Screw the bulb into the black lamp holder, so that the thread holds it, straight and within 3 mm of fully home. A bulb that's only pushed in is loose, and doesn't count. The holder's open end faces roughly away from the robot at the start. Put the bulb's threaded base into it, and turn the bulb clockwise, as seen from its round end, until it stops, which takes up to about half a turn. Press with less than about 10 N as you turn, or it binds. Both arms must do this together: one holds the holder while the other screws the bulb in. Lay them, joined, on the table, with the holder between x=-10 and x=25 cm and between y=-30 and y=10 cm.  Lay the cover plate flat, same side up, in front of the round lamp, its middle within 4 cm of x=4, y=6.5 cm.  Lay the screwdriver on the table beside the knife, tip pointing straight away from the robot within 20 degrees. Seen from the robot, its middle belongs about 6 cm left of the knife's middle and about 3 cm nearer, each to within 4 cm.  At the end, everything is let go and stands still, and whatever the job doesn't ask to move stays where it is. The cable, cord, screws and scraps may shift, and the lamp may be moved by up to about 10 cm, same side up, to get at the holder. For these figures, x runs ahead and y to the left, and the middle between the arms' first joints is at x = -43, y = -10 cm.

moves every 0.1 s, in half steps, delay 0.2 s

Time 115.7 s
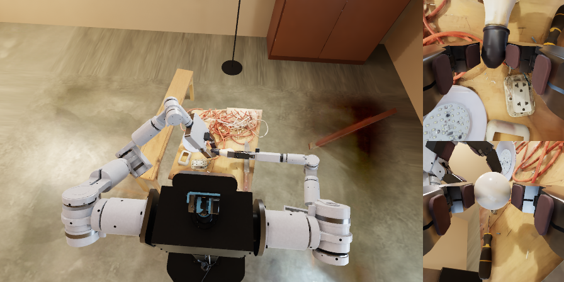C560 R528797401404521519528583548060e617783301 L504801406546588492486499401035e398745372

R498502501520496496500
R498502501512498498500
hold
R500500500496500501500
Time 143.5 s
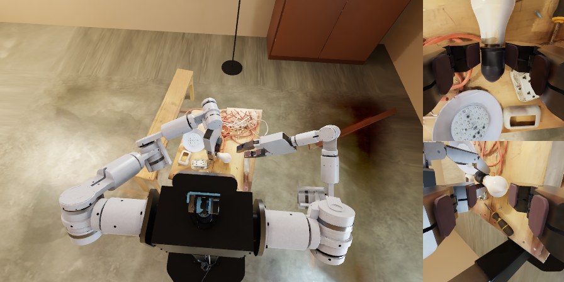C560 R543784397427567513567574492061e634766324 L507808405510599496461500408035e427724374

R500500500500500500505
hold
hold
hold
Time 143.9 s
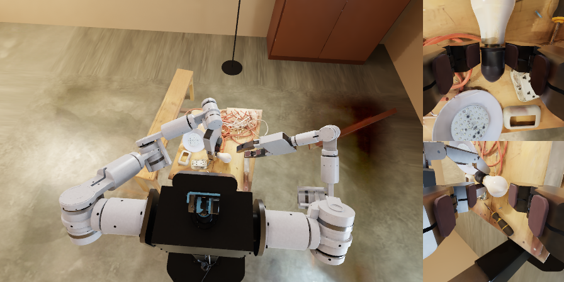C560 R543784397427567513567574492061e634766324 L507808405510599496461500408035e427724374

R500500500500500500505
hold
hold
hold
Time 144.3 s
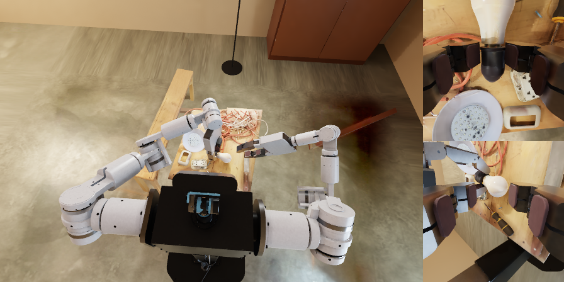C560 R543784397427567513567574492061e634766324 L507808405510599496461500408035e427724374

R500500500500500500505
hold
hold
hold
